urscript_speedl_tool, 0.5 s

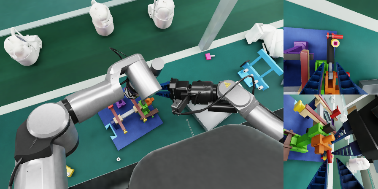R 54 751 284, -91 38 17, -28 -85 45, 20. L -6 765 287, -4 97 23, 80 -10 59, 27. Camera 878, 0 94 33, 100 0 0

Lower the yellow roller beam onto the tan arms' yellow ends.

speedl(in_tool([0.004, 0.007, -0.009, 0.00, 0.00, 0.00]), a=5) # right
rq_move(207) # right
speedl(in_tool([-0.001, 0.000, 0.000, 0.00, 0.00, 0.00]), a=5) # left
rq_move(188) # left
